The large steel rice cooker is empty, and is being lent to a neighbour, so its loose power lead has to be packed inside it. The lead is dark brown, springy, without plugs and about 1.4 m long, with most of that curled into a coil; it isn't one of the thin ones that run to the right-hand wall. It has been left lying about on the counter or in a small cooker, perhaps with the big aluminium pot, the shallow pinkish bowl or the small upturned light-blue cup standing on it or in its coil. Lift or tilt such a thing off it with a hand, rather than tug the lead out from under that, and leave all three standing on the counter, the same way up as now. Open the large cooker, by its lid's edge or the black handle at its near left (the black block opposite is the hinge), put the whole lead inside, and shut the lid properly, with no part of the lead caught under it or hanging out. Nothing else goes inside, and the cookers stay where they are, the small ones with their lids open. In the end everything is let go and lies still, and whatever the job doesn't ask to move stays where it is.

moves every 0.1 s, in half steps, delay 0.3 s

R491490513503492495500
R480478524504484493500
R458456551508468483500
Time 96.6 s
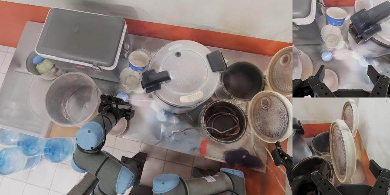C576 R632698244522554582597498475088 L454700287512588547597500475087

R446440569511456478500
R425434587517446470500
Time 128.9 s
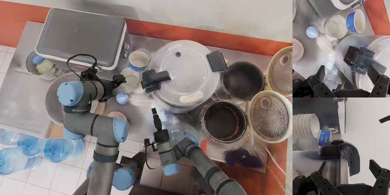C576 R490722287473500596500400500088 L451696307529591531568458560087

done
